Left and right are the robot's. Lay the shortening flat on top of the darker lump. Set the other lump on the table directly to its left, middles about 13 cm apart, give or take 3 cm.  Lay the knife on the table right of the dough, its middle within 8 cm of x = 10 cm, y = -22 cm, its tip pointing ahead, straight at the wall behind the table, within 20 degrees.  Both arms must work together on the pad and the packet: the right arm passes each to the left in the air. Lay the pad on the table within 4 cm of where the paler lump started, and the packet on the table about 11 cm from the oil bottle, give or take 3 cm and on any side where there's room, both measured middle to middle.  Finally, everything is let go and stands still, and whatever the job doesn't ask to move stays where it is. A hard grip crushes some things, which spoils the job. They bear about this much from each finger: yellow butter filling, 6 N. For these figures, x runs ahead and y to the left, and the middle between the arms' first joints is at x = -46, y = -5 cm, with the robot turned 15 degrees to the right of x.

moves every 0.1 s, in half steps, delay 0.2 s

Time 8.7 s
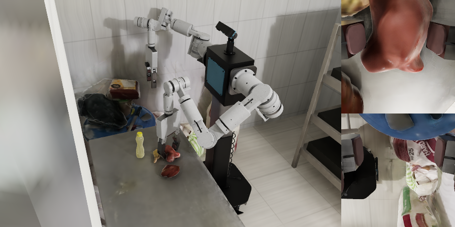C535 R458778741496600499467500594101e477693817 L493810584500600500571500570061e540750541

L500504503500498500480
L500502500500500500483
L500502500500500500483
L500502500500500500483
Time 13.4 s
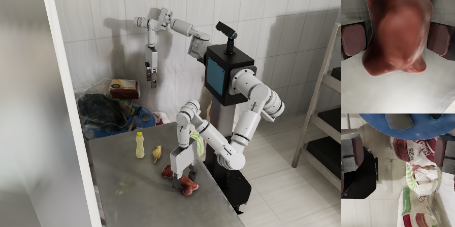C535 R458778741496600499467500594063e477693817 L515811521505600505571493571059e570753505

hold
L500500500500500500505
hold
hold
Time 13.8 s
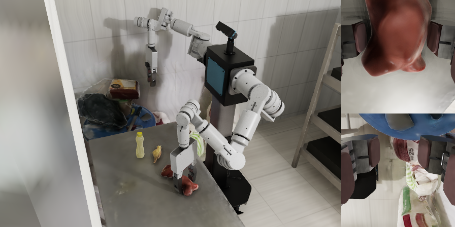C535 R458778741496600499467500594058e477693817 L515811521505600505571493570085e570753505

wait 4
L500498500500500500511
L500496500500500500511
L500486500
L500478500
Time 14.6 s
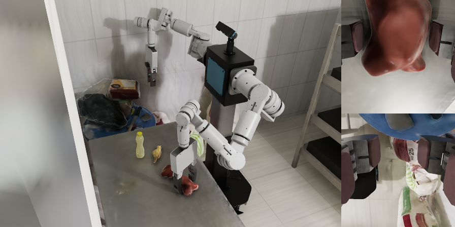C535 R458778741496600499467500594059e477693817 L515811521505600505571493570096e570752505

L500474500
L500472500
L497472500
Re507488504 L497474500
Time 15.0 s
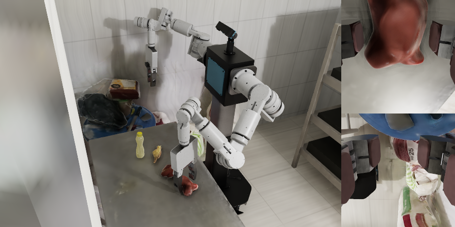C535 R458778741496600499467500594059e478692817 L515805520505600505571493570095e568749505

Re507486504 L499474499
L500472500
L500472500
L499476499
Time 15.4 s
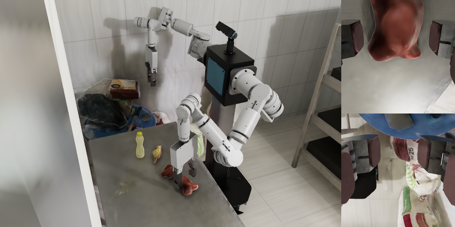C535 R458779741497600499468500595059e478692818 L515800520505600505571493570095e566746505

L497478500
L499480501
L500484500e504480487
L500486500500500500488e506478484
